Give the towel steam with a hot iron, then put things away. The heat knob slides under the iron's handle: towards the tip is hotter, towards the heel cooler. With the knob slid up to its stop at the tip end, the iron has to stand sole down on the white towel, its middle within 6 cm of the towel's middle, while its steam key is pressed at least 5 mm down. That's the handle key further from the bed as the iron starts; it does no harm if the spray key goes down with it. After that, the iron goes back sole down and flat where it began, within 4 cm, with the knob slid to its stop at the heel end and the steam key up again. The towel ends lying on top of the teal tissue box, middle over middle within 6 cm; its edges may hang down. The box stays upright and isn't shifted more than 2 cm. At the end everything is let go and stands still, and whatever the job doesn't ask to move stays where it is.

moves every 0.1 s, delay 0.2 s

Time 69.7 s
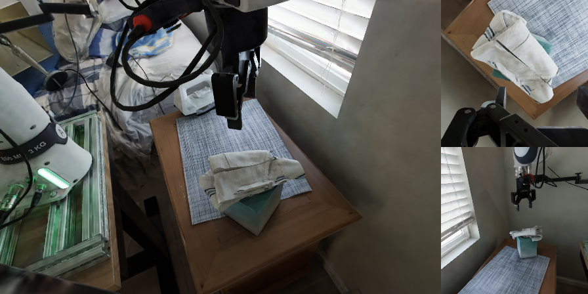C547 R504559326499600500535500594078e400436328

hold
hold
hold
hold
hold
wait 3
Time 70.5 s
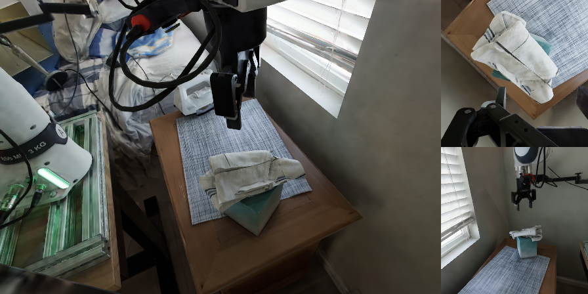C547 R504559326500600500536500593078e400436327

hold
hold
hold
hold
hold
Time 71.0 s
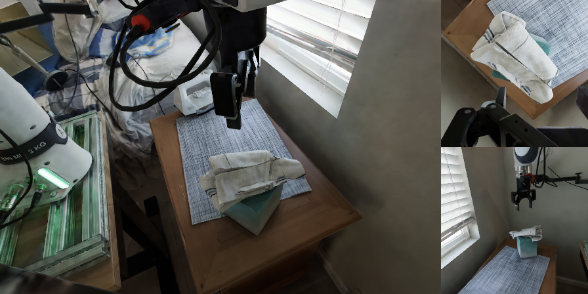C547 R504559326500600500535500593078e400436327

hold
hold
hold
hold
hold
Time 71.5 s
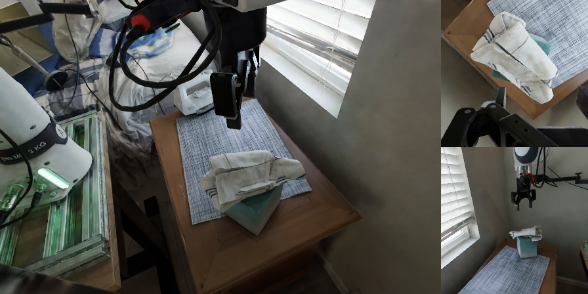C547 R504559326500600500535500593078e400436327

done
